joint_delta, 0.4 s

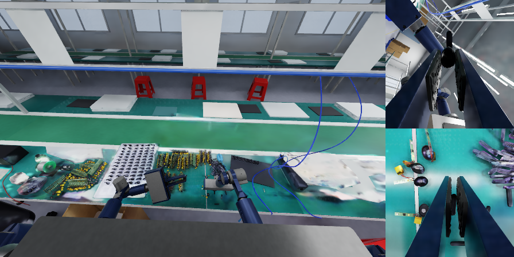R joints -88 109 81 -82 -22 71 13, 480 -130 33, 29 0 -96, -1 -100 0, 5. L joints -99 -110 65 -61 -78 99 -15, 429 52 243, 15 -95 26, 62 30 73, 14. Torso joints 636. Base. Camera 111 0 848, 75 2 -66, 3 -100 1

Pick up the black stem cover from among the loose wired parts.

R414475442425463402546497 L500500500500500500500495 B500500500
